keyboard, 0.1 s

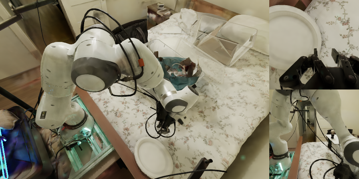R 157 790 232, -36 89 -28, 7 33 94, 42. Camera 901, 0 83 56, 100 0 0

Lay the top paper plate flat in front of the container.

> a3 f8 s4 x1
